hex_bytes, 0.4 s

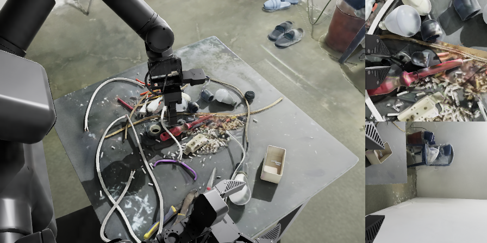R 188 665 303, 80 29 52, 54 2 -84, 108. L -30 871 701, 0 100 0, 21 0 -98, 18. Camera 897, 1 78 63, 100 -1 0

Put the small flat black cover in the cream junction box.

800800800800800800000809811833800800800D1F
